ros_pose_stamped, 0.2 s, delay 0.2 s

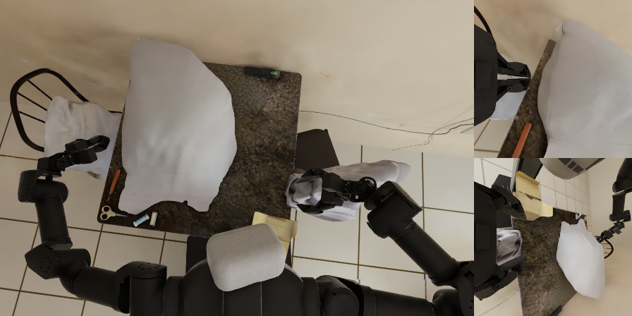R 309 -197 174, 13 67 -73, 98 -21 -1, 92. L 521 527 71, 57 -39 -72, -82 -22 -53, 0. Camera 131 11 1278, 26 0 -97, 1 -100 0
right_pose: {position: {x: 0.3087, y: -0.1972, z: 0.1741}, orientation: {x: -0.724, y: -0.586, z: -0.280, w: 0.232}}
right_gripper: {position: 0.0915}
left_pose: {position: {x: 0.5210, y: 0.5269, z: 0.0712}, orientation: {x: -0.687, y: 0.622, z: -0.371, w: 0.051}}
left_gripper: {position: 0.0000}

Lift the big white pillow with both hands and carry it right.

right_pose: {position: {x: 0.4120, y: -0.1398, z: 0.1538}, orientation: {x: -0.715, y: -0.605, z: -0.292, w: 0.194}}
right_gripper: {position: 0.0923}
left_pose: {position: {x: 0.5210, y: 0.5269, z: 0.0712}, orientation: {x: -0.687, y: 0.623, z: -0.372, w: 0.051}}
